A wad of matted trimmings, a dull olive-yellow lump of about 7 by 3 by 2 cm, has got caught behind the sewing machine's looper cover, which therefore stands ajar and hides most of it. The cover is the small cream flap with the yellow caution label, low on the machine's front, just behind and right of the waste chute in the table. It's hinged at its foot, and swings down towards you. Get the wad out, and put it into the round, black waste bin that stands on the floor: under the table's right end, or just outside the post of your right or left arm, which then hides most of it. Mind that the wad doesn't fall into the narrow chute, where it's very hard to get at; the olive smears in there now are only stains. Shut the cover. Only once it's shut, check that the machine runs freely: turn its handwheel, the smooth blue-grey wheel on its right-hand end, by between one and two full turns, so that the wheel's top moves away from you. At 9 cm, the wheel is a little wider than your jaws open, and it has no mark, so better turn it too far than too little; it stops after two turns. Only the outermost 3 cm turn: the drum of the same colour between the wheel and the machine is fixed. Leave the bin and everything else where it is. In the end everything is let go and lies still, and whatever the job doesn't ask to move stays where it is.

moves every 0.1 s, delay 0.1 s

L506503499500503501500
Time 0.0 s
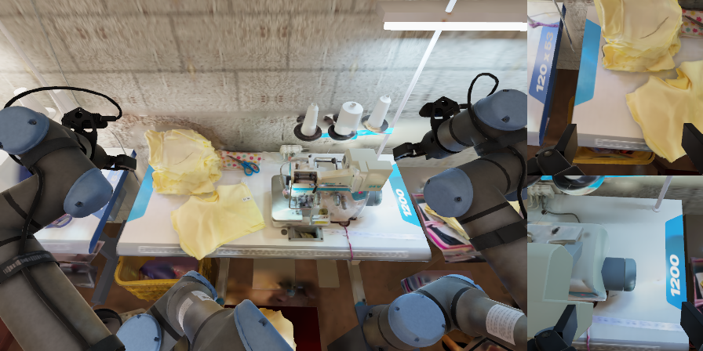C551 R603643380498589546600499505088 L397637366494587548600504505088

L511505499500505503500
L527512497500512507500
L538516495501517511500
L554525493501525515500
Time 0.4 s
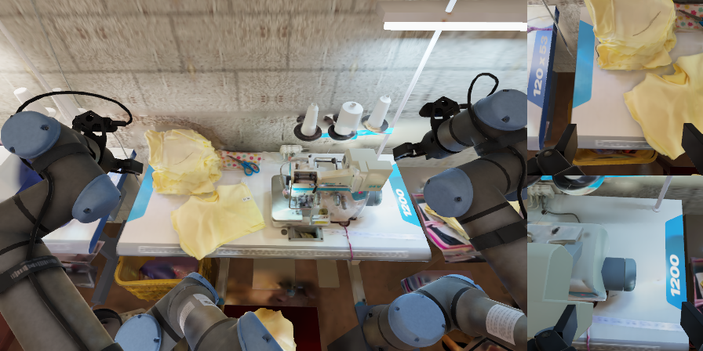C551 R603643380498589546600499505088 L405641365494587549599511493088

L562528492501529517500
L568531491500532518500
L569530491501532518500
L569531491501532518500
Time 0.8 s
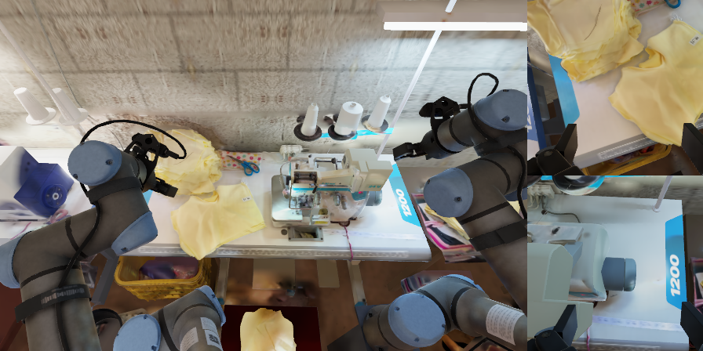C551 R603643380498589546600499505088 L425650363494585552588529462088

L569531491501531518500
L568531491501531519500
L569532491501531519500
L569532491501532518500
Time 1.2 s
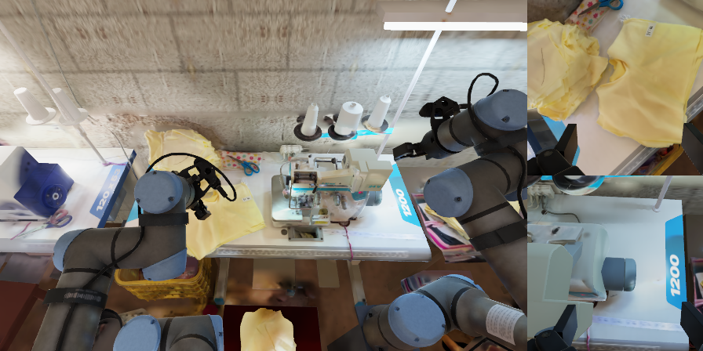C551 R603643380498589546600499505088 L450661360496583555558547433088

L569532491500532518500
L568531492501532519500
L568532493501532520500
L566531494502531521468
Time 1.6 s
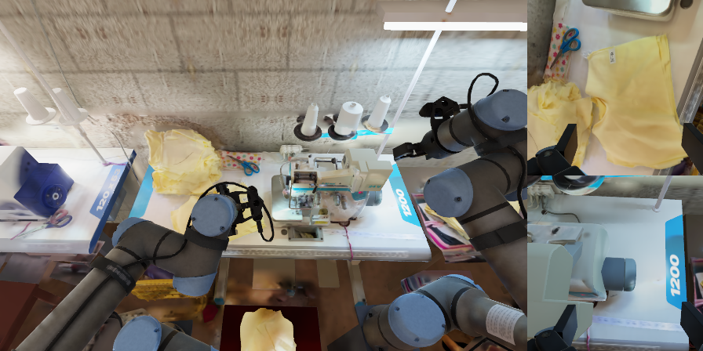C551 R603643380498589546600499505088 L475673357499582557515556419088

L565530495502532521468
L564528497503532523469
L563527498503532523486
L563527499503531524500
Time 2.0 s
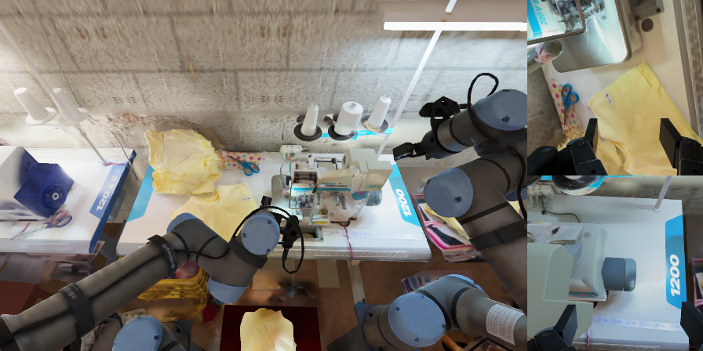C551 R603643380498589546600499505088 L501685355499580560461555426056

L562526500504531524500
L562527501504532525500
L562527500504532525500
L561526503504532525500
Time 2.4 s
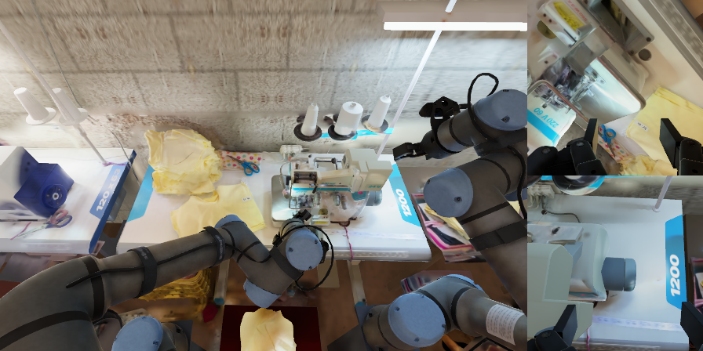C551 R603643380498589546600499505088 L523695355500577563421539452056

L561526505504531524500
L555524519503528523500
L552523530502525521500
L541518540502519517500
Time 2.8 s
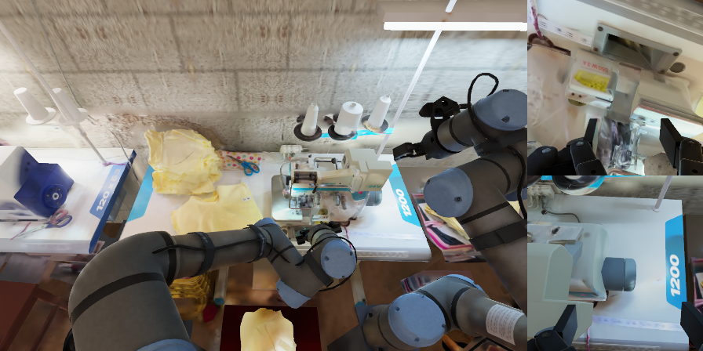C551 R603643380498589546600499505088 L543704360501575566402514486056

L533516541501516513500
L521510531500510508500
L515507522500507506500
L507503509500502502500
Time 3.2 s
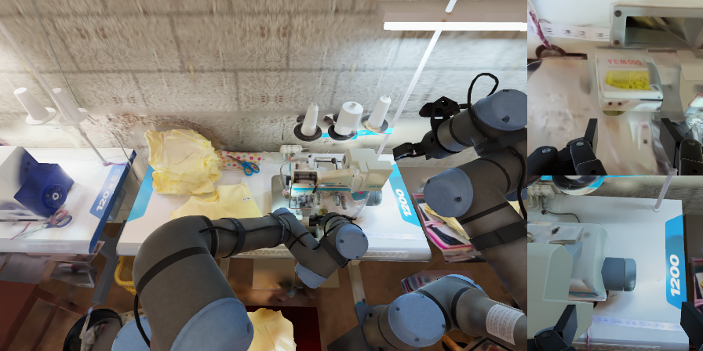C551 R603643380498589546600499505088 L553708372502575567400501502056

L503501505
hold
hold
hold
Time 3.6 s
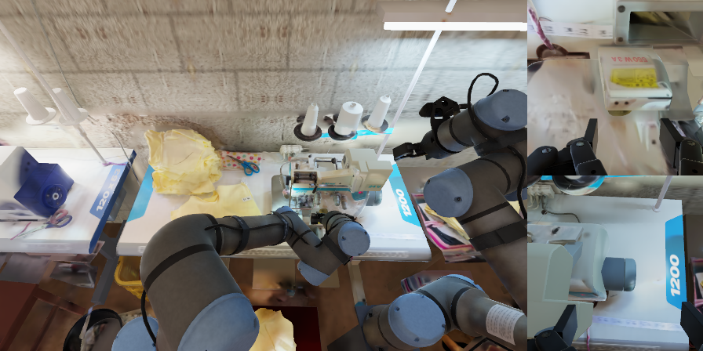C551 R603643380498589546600499505088 L553709373501575567400500502056

L501503505502500500490
L502507509503500500490
L502512514505500500491
L503515516505500500500
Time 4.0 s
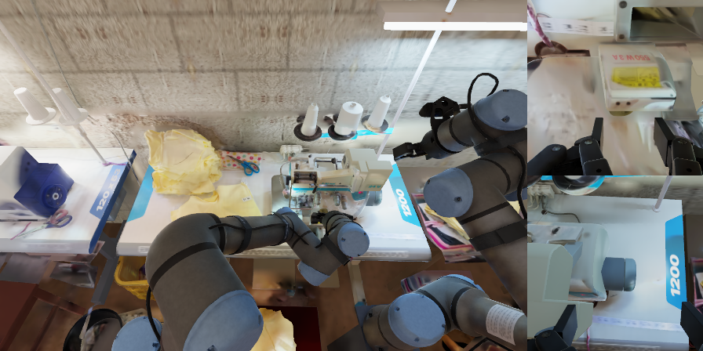C551 R603643380498589546600499505088 L554710375501573568400500502046

L502516514502500500500
L501516511498500501500
L500514507494500500500
L501514506493500500500
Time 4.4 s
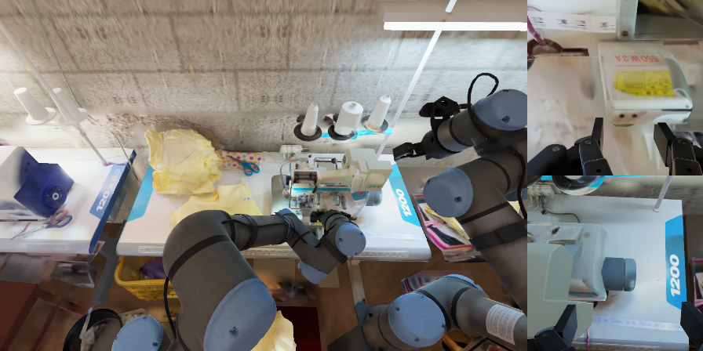C551 R603643380498589546600499505088 L555716379501572569400500502046

L501513505493500500500
L501511505494500500500
L500507503497500500500
L500503501
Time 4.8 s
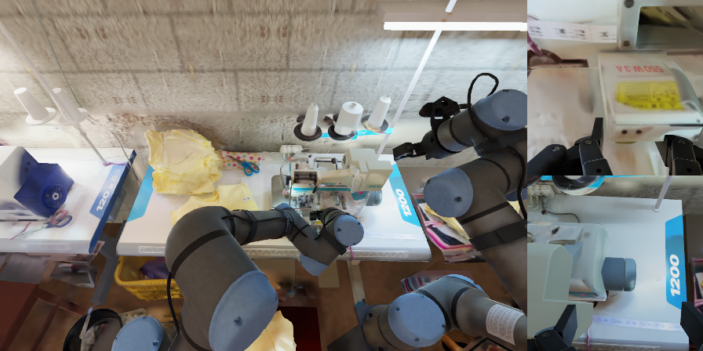C551 R603643380498589546600499505088 L555720381501577563400500502046

L500501500500500500460
L500502499500500501460
L500502499500500501460
L500501499500500500472
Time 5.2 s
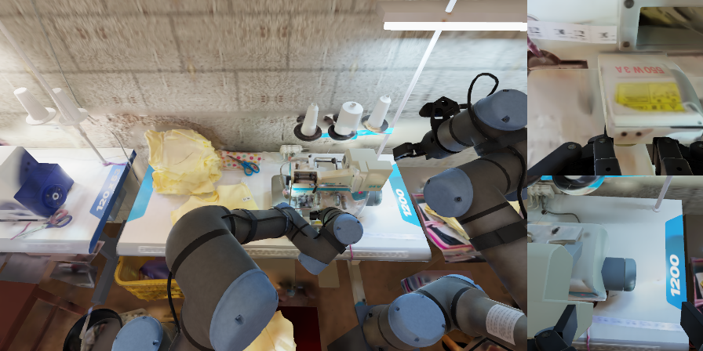C551 R603643380498589546600499505088 L555720381501578563400499502024

L500500500500500500477
L500500500500500500477
L499499500500500500477
hold
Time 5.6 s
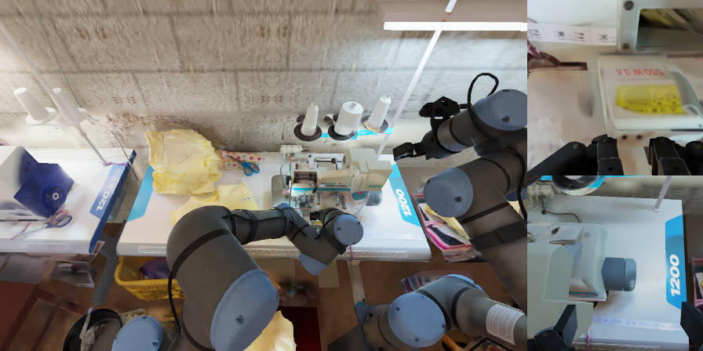C551 R603643380498589546600499505088 L555720381501578563400500502024

hold
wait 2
L500496500502500500490
L500493499503500500490
L500488497507500500490
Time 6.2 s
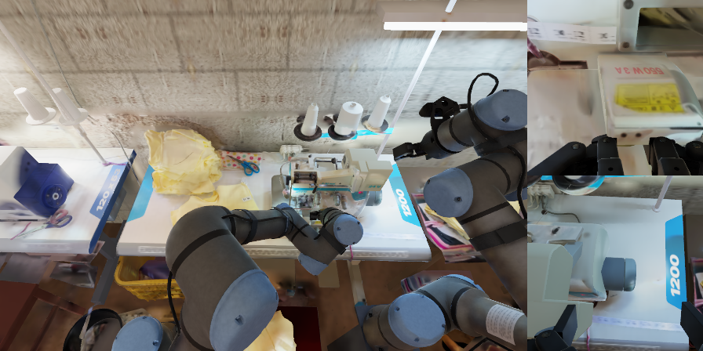C551 R603643380498589546600499505088 L555719381501577564400500502024

L500485495509500500490
L500482493512500500490
L499481493512500500490
L499484493511500500490
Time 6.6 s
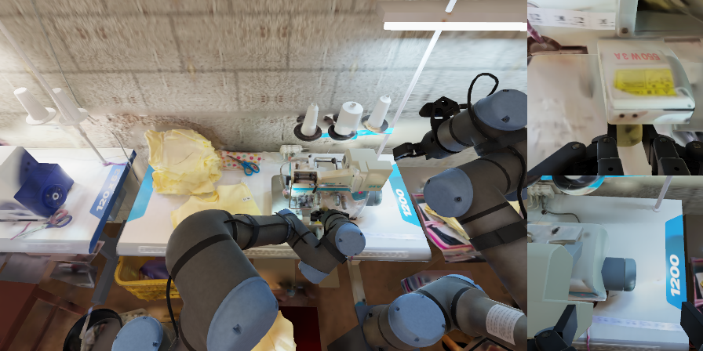C551 R603643380498589546600499505088 L554714380501569572400500502024

L499488494509500500490
L500495496505500500490
L500499498
L501502500
